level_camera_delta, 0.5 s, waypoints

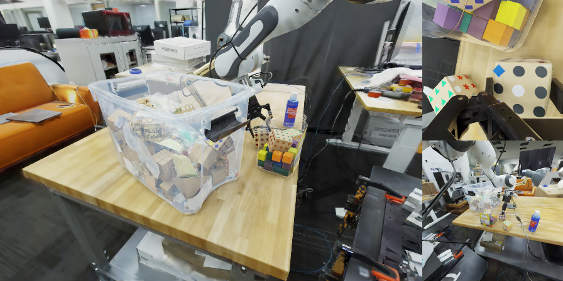R 193 373 718, 41 83 -37, -86 49 14, 63. Camera 433, -1 49 87, 100 2 0

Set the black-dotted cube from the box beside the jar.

R496495494496503503460
